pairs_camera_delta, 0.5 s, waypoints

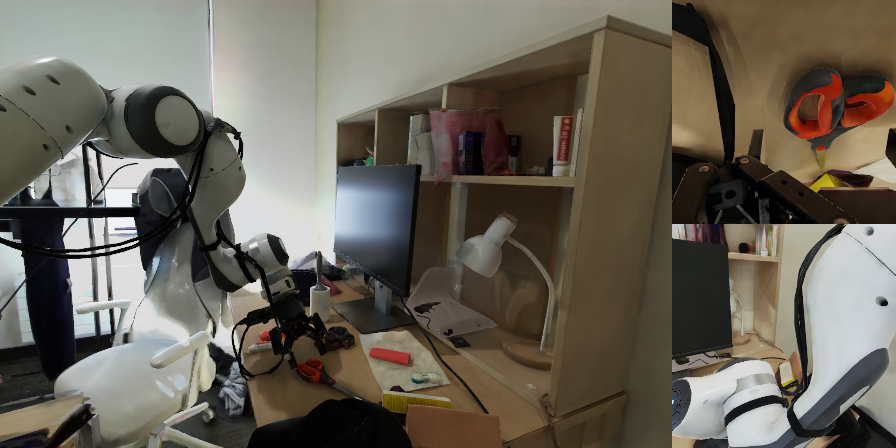R -63 335 793, 42 84 -33, 71 -8 70, 88. Camera 483, 2 -99 -15

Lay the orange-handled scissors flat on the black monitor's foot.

position x=+2 y=+24 z=+9 rotation rx=+1.5 ry=-0.4 rz=+0.0
